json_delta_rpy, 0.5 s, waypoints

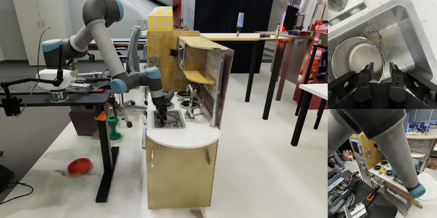R 658 -231 75, 21 6 -98, -35 -93 -13, 34. Camera 637 -1316 612, 2 92 -40, 100 -2 0

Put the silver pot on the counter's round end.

{"arm": {"position": {"x": 2.0, "y": -2.1, "z": -23.0}, "rotation": {"roll": -0.2, "pitch": -0.1, "yaw": 0.0}, "grip": 0.00}}
